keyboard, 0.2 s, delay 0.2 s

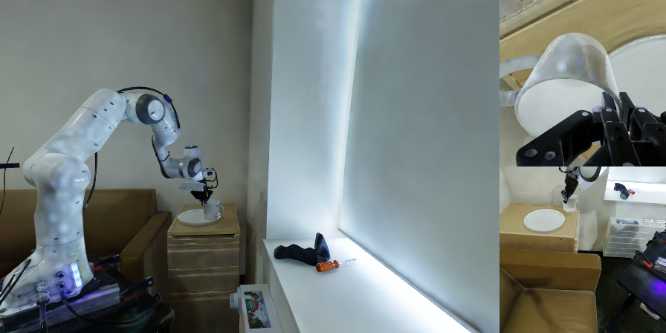R -255 378 1353, 11 94 32, -94 0 34, 7. Camera 852, 0 12 99, 100 0 0

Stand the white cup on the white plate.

> a13 w21 x7
